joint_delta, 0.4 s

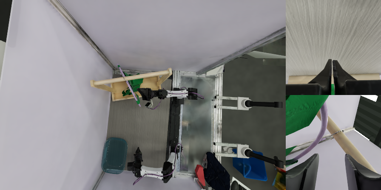R joints 2 80 51 64 -7 -97, 417 -302 463, 81 15 57, -58 10 81, 40. L joints 8 118 102 -74 14 -90, 402 286 111, 2 -23 -97, 99 13 -1, 0. Camera 388 -219 1258, 0 -6 -100, -100 -7 0

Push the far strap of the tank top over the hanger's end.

R591308448200584501501
